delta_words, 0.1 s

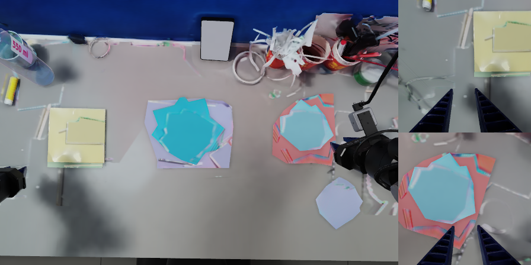R 378 788 51, -15 93 35, 94 2 34, 35. L -394 744 -15, 0 94 34, 100 0 0, 35. Camera 852, 3 100 9, 100 -3 0

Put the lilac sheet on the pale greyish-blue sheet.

R left 5 down 10 near 21 tipnear 3 cw 4 open 1 L right 0 open 1
